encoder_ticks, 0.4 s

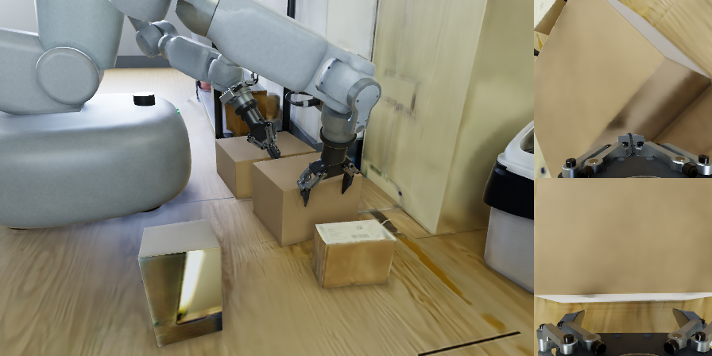R joints -20 42 -21 44 -14 25 -63, 488 -433 118, 6 33 -94, 98 15 12, 97. L joints 35 -86 35 -69 53 16 36, 450 -221 126, 41 -51 -76, -66 40 -63, 0. Camera 159 -1120 507, 25 88 -41, 96 -27 1
1822,2527,1809,2552,1891,2337,1332,97,2444,1065,2441,1263,2649,2233,2457,0

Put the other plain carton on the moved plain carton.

1796,2525,1809,2610,1892,2286,1343,97,2418,1019,2464,1333,2630,2241,2435,0
